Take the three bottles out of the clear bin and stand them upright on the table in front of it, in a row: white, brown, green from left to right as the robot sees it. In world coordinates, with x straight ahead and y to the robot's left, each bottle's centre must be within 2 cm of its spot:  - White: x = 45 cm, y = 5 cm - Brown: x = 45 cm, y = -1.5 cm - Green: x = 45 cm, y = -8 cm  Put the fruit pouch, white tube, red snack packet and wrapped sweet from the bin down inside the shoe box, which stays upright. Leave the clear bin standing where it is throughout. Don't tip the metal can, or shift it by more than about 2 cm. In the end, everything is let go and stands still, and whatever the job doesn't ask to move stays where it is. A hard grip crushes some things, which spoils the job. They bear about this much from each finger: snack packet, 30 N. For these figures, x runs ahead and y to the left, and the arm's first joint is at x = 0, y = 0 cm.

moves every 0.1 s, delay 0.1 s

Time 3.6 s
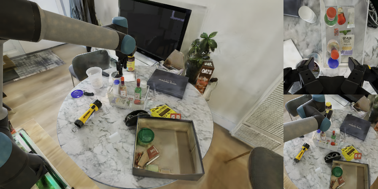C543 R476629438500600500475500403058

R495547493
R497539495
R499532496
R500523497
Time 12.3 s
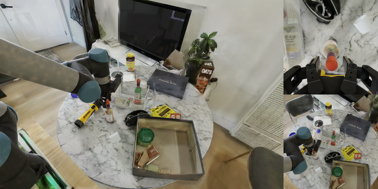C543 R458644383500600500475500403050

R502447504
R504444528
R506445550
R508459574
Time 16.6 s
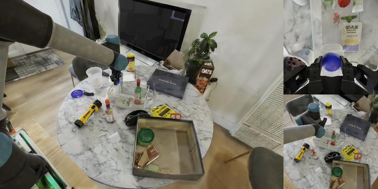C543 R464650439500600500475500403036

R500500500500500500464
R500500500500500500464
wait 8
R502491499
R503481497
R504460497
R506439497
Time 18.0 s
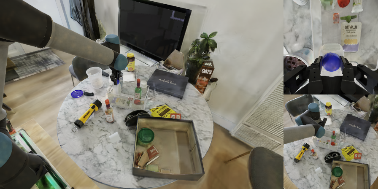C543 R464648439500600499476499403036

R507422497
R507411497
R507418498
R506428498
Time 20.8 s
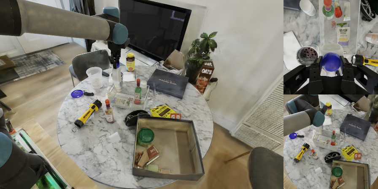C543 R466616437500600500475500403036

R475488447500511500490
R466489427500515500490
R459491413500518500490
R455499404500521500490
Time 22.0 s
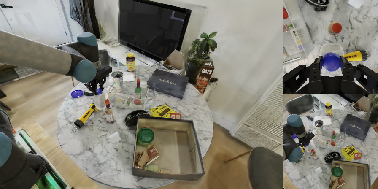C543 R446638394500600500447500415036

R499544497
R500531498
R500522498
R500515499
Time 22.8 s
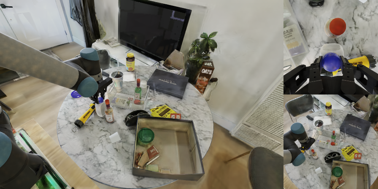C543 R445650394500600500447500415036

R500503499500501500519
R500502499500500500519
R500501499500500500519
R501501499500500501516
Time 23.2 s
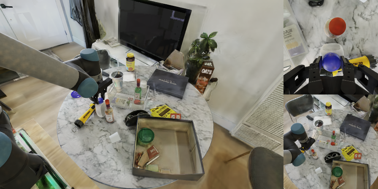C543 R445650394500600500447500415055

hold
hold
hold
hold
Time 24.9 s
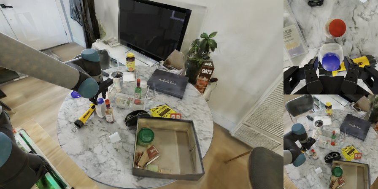C543 R445649394499600500447499415055

R500438500500494500500
R516429511500491500500
R532424522500488500500
R555442537500488500500
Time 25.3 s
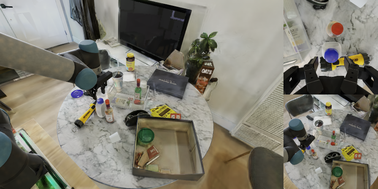C543 R447636395500600500451499413055

R574460548500487500500
R587478556500488500500
R595490561500488500500
R598497563500488500500
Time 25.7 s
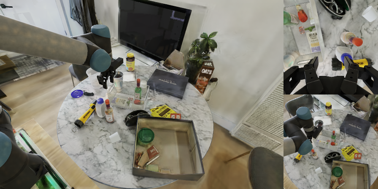C543 R468626409500600500462500408055

R600500564500488500500
R592502559500489500500
R583503553500490500500
R567503542500493500500
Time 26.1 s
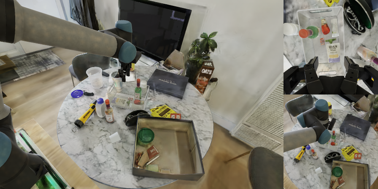C543 R488626422500600500470500405055

R552503532500494500500
R537502522499496500500
R526502515
R516502509
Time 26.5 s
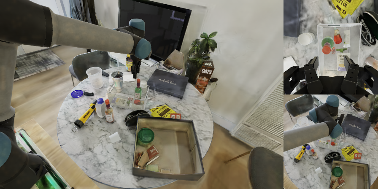C543 R500626430500600500474500403055

R510502504
R506501502
R503501500
R502501499
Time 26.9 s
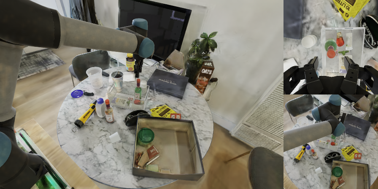C543 R502626431500600499475499403055

hold
hold
hold
hold
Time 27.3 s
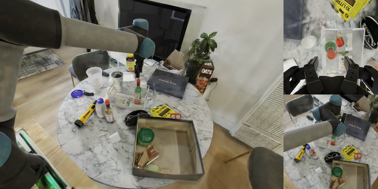C543 R502627431500600499475499403055

hold
R499512500
R499523500
R499537500
R499548500
R499546500
R499541500
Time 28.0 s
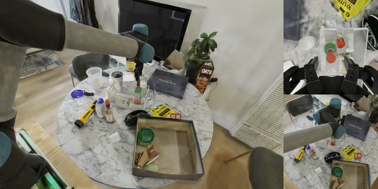C543 R502635431500600499475499403055

R499531500
R499523500
R499515500
R500509500
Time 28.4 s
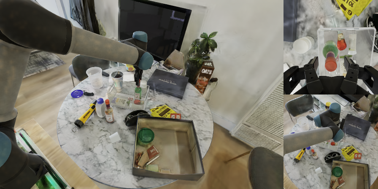C543 R502642431500600499475499403055

R500505501501500500460
R500503501501500500460
R500502501501500500460
R499502500
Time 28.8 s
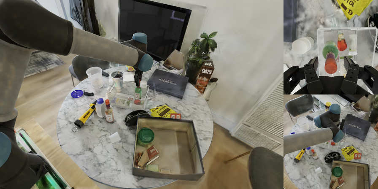C543 R502643431500600500475500403042

R499501500500500500460
R499501500500500500472
R499501500500500500478
R499501500500500501478
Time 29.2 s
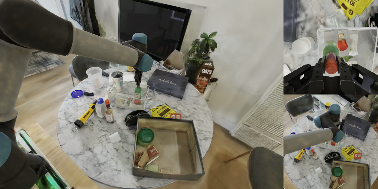C543 R502643431500600500475500403022

R499501500500500501478
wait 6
R499500499
hold
R499491499
R499482498
R499460498
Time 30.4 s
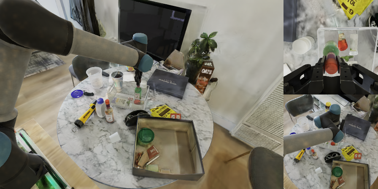C543 R502643431499600500475500403022

R500438498
R501421499
R501410499
R501417499
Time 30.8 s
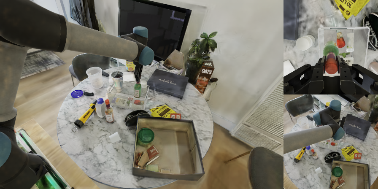C543 R502630430499600500475499403022

R501427499
R500444499
R500458500
R500471500
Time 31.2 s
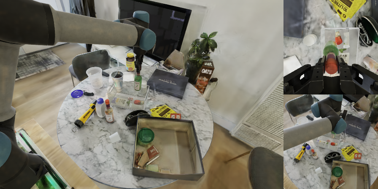C543 R502615430499600500475499403022

R501480500
R501486501
R501489501
R501491501
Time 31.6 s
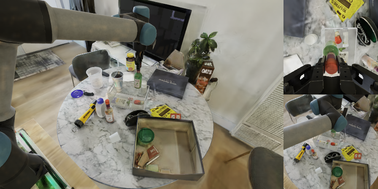C543 R502611430499600500475499403022

R500494501
R500497500
hold
hold
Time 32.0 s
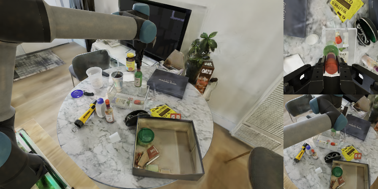C543 R502610430499600500475500403022

R500502500
R500503500
R500503500
R500503500
R500503500
R500502500
R500502500
R500502500
R495499491
R491496483
R481491464
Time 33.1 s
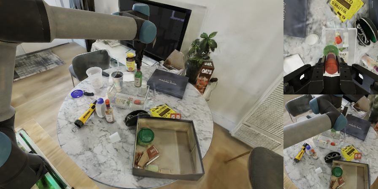C543 R501610429499600500475500403022

R472487447
R462487428
R455488414
R449491405
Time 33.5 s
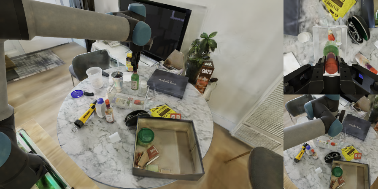C543 R495608416499600500475499403022

R446494399
R445500397
R445506397
R452531412
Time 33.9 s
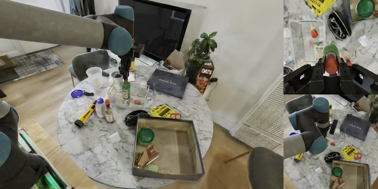C543 R482607392499600500475500403022

R460555427
R473575451
R483589469
R491583483
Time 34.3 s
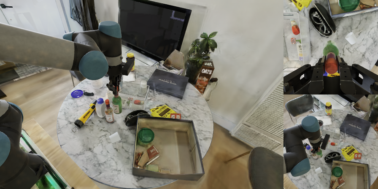C543 R473621376499600500475500403022

R495575491
R497558495
R499543497
R499530498
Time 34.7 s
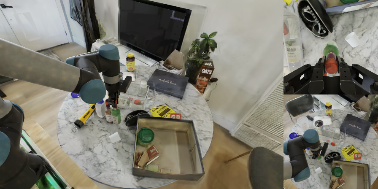C543 R472639374499600500475500403022

R500520499
R500514499
R501510500
R501506500
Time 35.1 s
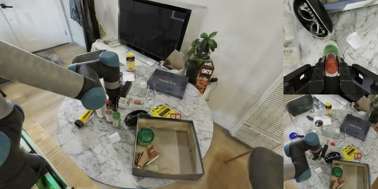C543 R471643373499600500475500403022

R501503500
R500502500499500499521
R500501499499500499521
R500500499499500499521
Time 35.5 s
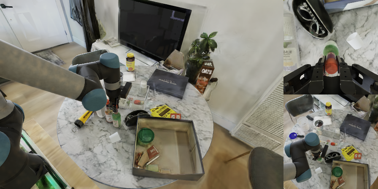C543 R472644373500600500475500403022

R500500500500500500521
R500500500500500500517
hold
hold
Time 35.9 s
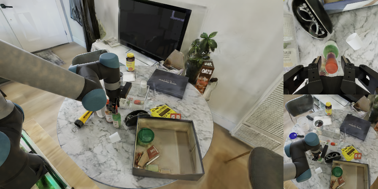C543 R472644373500600499475500403043

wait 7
R500499500
hold
hold
hold
hold
R501489501500498500500
R501479501500496500500
R504458505499491500500
R506440509499487501500
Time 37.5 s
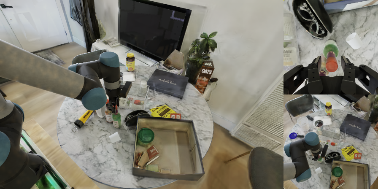C543 R472641373499600499477499403043

R521446533499482501500
R535458556498479501500
R548477577498477501500
R556494591498477502500
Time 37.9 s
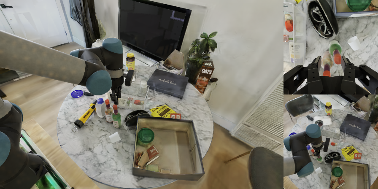C543 R478629382499600498492498400043

R560506598498477502500
R562514602498477502500
R556532592498479502500
R549547582498481501500
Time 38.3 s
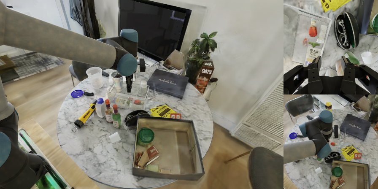C543 R492630405498600496511497401043

R535566558498487501500
R522580538499491500500
R512583521499495500500
R505582510
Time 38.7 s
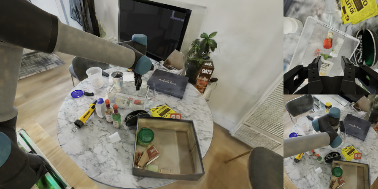C543 R501645418497600495521496402043

R502568504
R500556501
R499541499
R498530499
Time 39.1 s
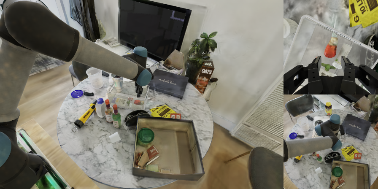C543 R502661420498600495522496403043

R498520499
R498513499
R498509499
R498506499
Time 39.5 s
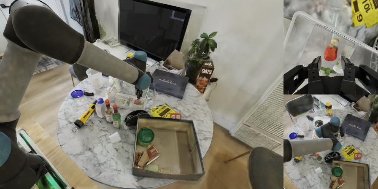C543 R501664419498600495522496403043

R498504499
R499503500
hold
hold
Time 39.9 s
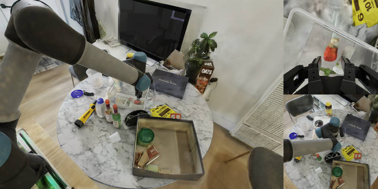C543 R501666419498600495522495403043

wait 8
R499507500499499496500
R499516500498498492500
R498521500497497489500
R497525499496497488500
